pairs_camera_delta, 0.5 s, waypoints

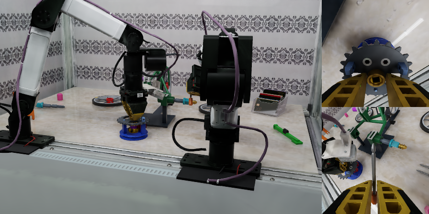R 95 -47 1092, -47 38 80, 88 24 41, 4. L -86 26 1143, -1 97 26, 45 24 -86, 24. Camera 398, 1 -96 -27

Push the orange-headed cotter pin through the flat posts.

R: position x=-1 y=+0 z=+0 rotation rx=+0.0 ry=-0.5 rz=+0.4 grip=-4 | L: position x=-2 y=+1 z=-3 rotation rx=+0.6 ry=+40.8 rz=+11.7 grip=-24
